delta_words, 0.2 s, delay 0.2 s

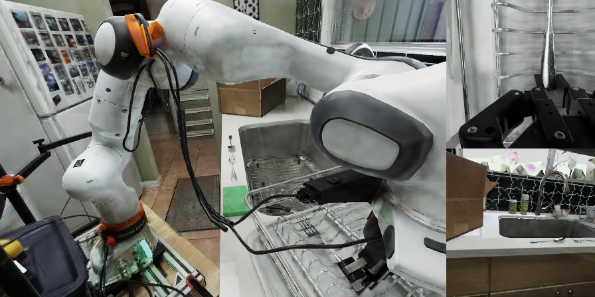R 188 377 225, -8 98 18, 96 3 28, 20. Camera 683, -5 44 90, 99 11 0

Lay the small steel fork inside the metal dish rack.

R right 11 down 2 away 1 tipaway 1 ccw 1 tipright 2 close 20
